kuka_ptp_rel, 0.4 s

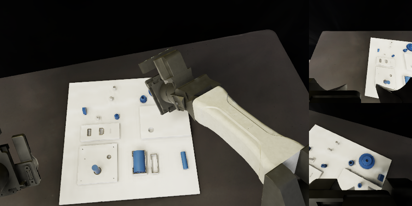R joints 17 115 91 -31 1 -1, 466 -115 78, 56 15 -82, 29 -96 2, 33. L joints 0 74 71 -42 0 1, 336 251 209, 71 0 -70, -1 -100 -1, 74. Camera 146 -1 754, 44 -11 -89, -25 -97 -1

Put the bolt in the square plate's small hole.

R: PTP_REL {A1 -0.03, A2 0.66, A3 -2.18, A4 2.76, A5 0.00, A6 -0.04}
